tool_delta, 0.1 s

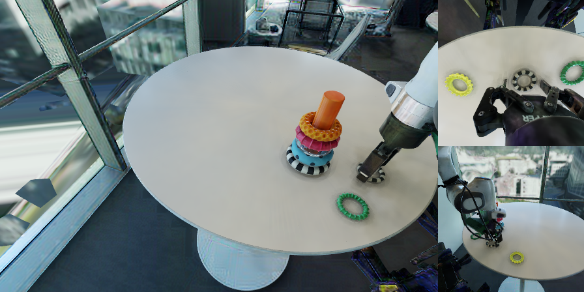R 373 444 351, -1 100 1, -79 0 -61, 87. Camera 449, 1 72 70, 100 -1 0

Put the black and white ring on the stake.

R503502497500500501501
